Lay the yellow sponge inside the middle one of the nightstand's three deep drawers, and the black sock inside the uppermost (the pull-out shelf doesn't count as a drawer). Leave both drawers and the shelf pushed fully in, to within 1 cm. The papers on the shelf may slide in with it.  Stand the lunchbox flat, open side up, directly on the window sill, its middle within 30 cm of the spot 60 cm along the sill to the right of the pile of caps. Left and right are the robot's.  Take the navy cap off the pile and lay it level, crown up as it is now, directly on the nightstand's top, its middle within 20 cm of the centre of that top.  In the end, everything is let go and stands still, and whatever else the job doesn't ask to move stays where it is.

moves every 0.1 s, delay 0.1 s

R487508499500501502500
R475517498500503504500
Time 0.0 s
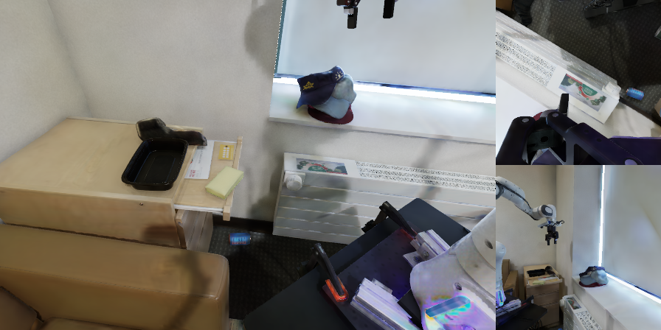C539 R566521399526596493409522465089e593437294

R463525497501504505500
R456530496501505506500
R454531495501505507500
R454530495501505507500
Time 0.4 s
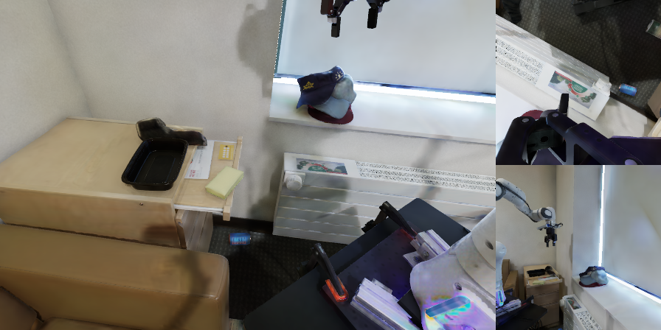C539 R557527399522597493407518467089e592437296

R468521496501504505500
R468520496501505505500
R465521496501505506500
R460525495501506507500
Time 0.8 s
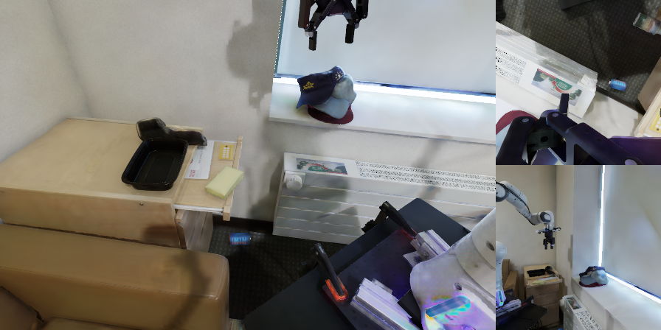C539 R547533398518598493406515470089e590437299

R469520496500504506500
R468522496500504506500
R465523496500505506500
R460526496501506507500
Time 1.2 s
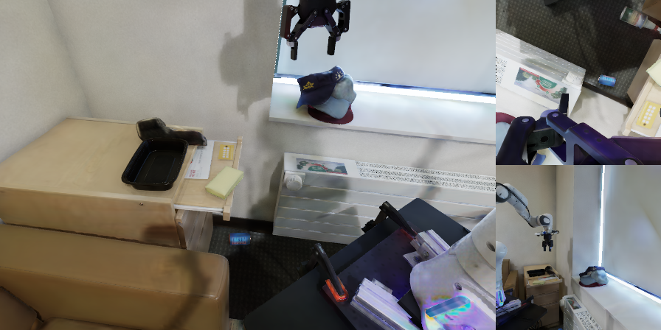C539 R537540397512599493404510473089e587437302

R468520496501505505500
R467521495500505505500
R465522495500505506500
R460525495500505507500
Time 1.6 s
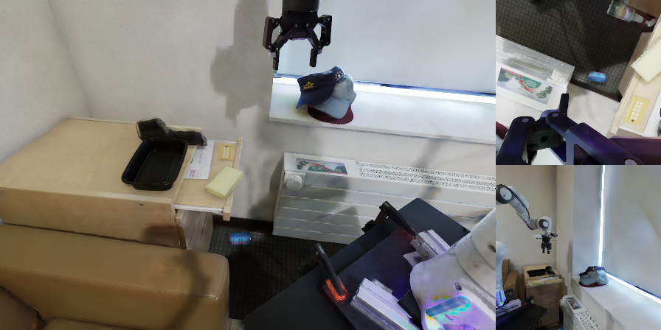C539 R527547396507600494403506477089e584438306

R457528495501505507500
R455529495501506507500
R455529495500506507500
R468521496500505506500
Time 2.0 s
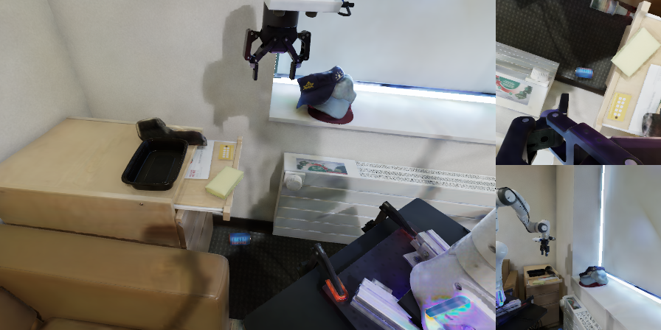C539 R517553395502600495402501480089e581439309

R468520497500505506500
R466520497500505506500
R460523496500506507500
R455526496500506507500
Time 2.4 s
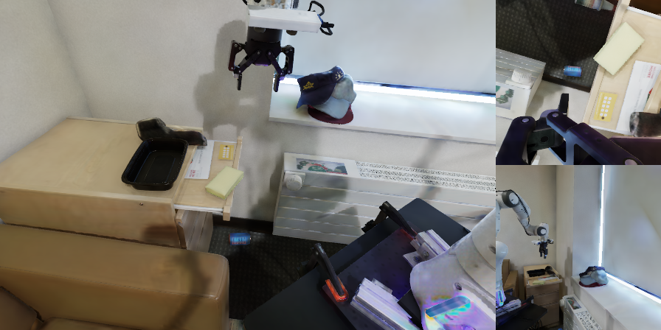C539 R506561394495600495401495484089e576441314

R453528496500506507500
R453529498500506507500
R465520500500505505500
R465520500500505505500
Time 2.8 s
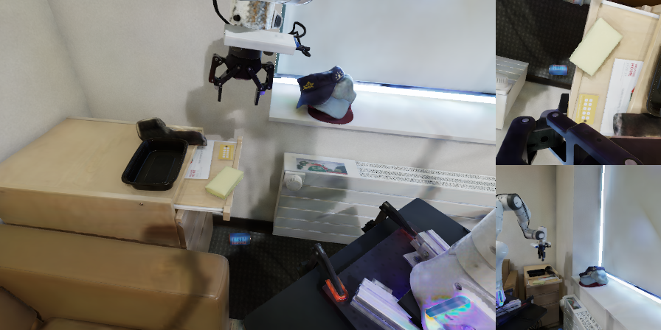C539 R494569392489599497401489488089e571444319

R463521501500505506500
R457524500500505507500
R455528499499505507500
R455532499499506506500
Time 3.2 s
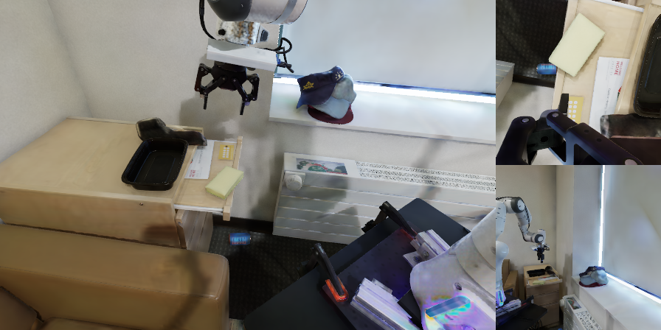C539 R485575392485599498402484491089e566447323

R455533500499506506500
R456535501499505506500
R457537501499505505500
R461536502500505505500
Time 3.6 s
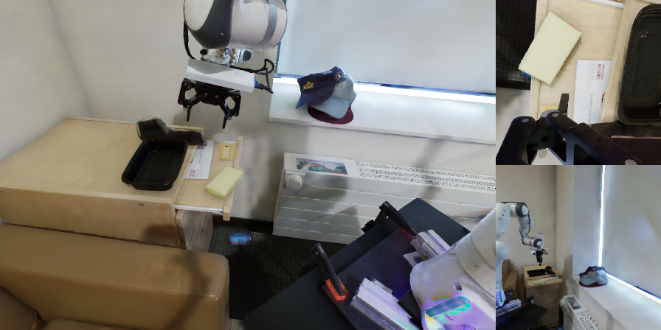C539 R475584391480598499402480494089e560452328

R469527503500504504500
R474524503500503503500
R478519503499503503500
R480517503499503503500
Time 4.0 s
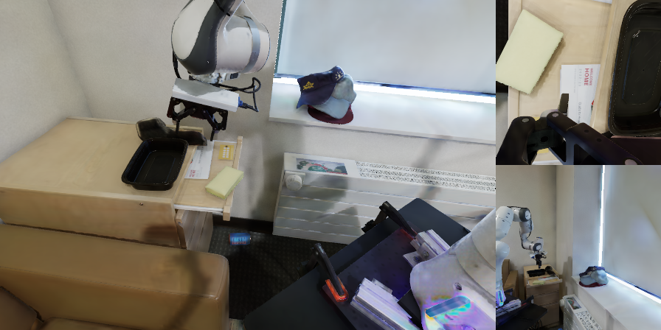C539 R466594391477597499403477496089e553459333

R482515503499503503500
R483513502500503502500
R485511502500502502500
R486510501
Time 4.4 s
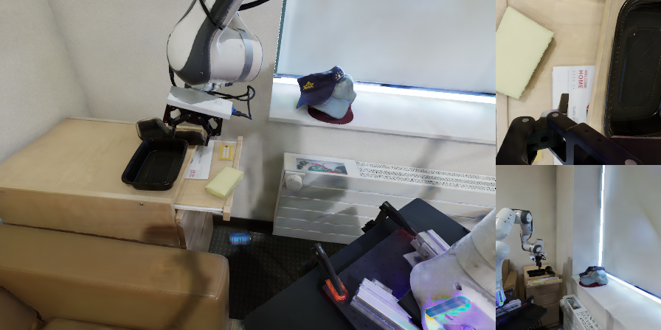C539 R463599391476597499403476497089e550463336

R488509502
R489509502
R489508502500503501500
R491506502
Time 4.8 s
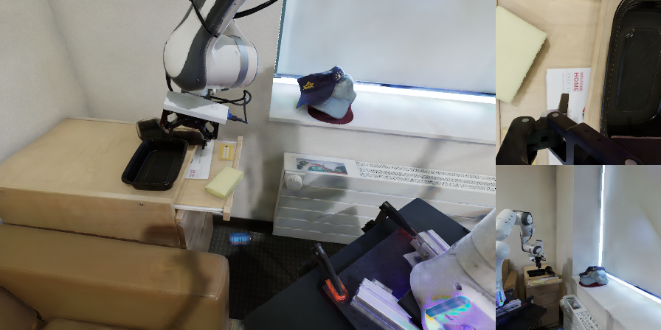C539 R461601391475597499403475497089e549465337

R493504502
R495502502
R496500503
R497500502
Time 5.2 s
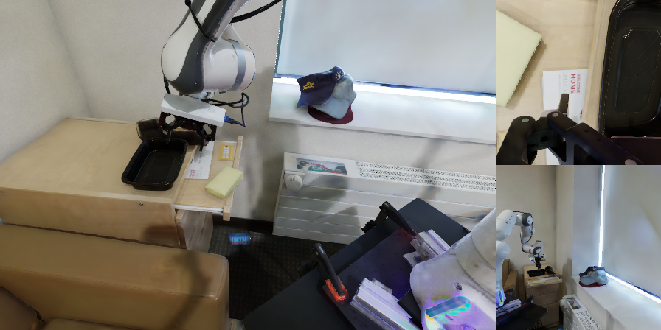C539 R459603391475597499403475498089e547467337

R499500502
hold
hold
hold
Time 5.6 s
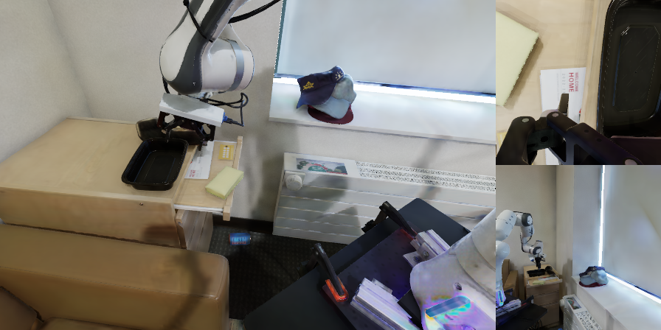C539 R458602392475597500403475499089e547467337

hold
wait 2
R498511499500500500460
R496521499500500500460
R495531499500500500460
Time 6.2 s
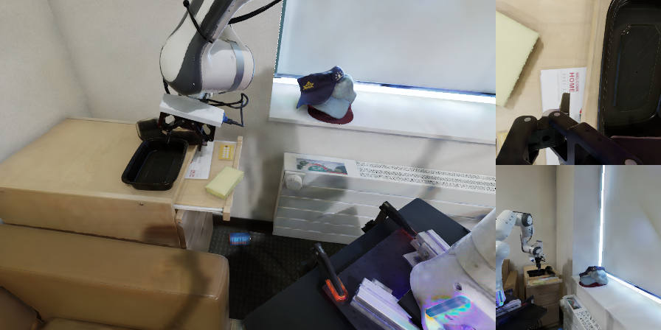C539 R458603392475597500403475500082e546468337

R493537500500501500460
R492535502500501500469
R491532502500501501479
R491526503500501501490
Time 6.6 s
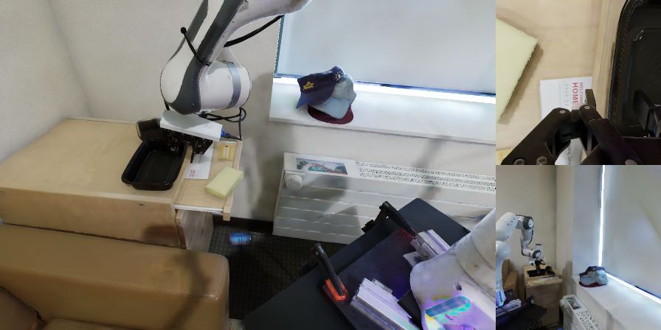C539 R457613391475597500403475500040e543473340

R491522503
R493514502
R494507502
R496502501500500500466
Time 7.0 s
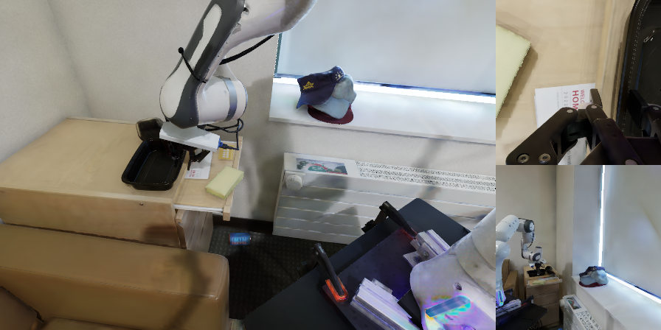C539 R456620391474597500403474501035e540479342

R497499501500500500466
R499499501500500500469
R500499500499500500479
R500500500499500500489
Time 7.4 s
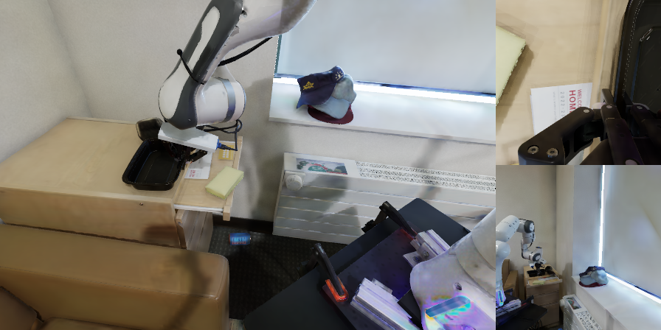C539 R455620392474597501403474500011e540479342

R501500500499500500489
R501500500499500500489
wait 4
R500489499
R500479498
R500460497
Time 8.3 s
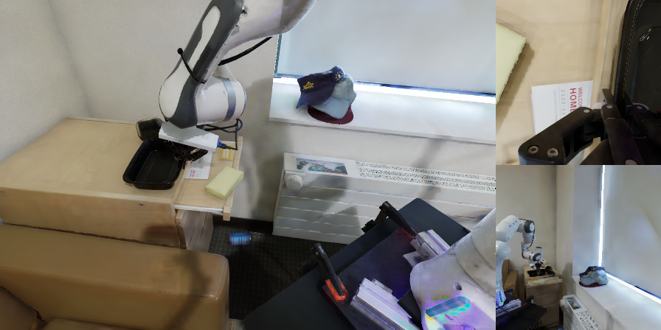C539 R455620392474597500403474501011e540479342

R502443496
R517436494
R534437491
R550452488
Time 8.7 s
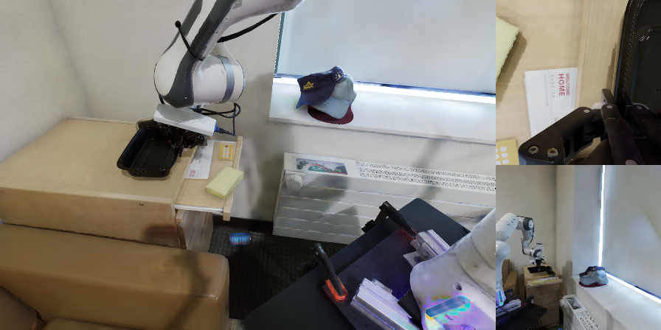C539 R454608394473596500404473501011e544473340

R557466486
R556477485500498499491
R542485485500498499491
R534487486501498499491
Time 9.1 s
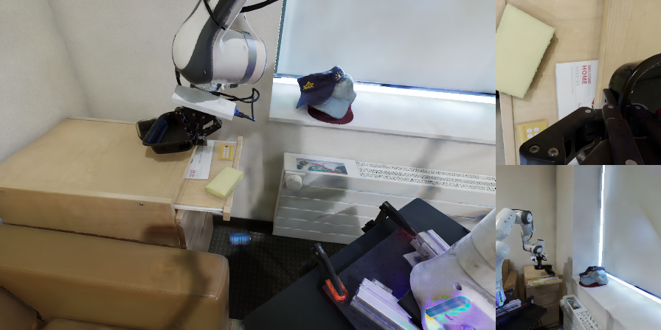C539 R467599394474597499403474503009e552463337

R528487488
R525487489502498501492
R523487491502498501492
R520488493502498501491
